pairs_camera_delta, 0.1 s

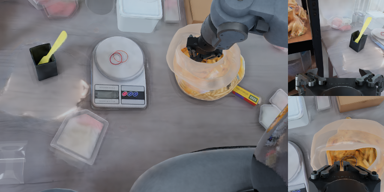R 138 -100 925, -14 24 96, 97 21 9, 9. L -420 35 726, 13 -45 88, 94 34 3, 103. Camera 853, 20 -41 -89

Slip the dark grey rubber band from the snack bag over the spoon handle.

R: position x=+0 y=+0 z=+0 rotation rx=+0.1 ry=-0.1 rz=+0.0 grip=-9
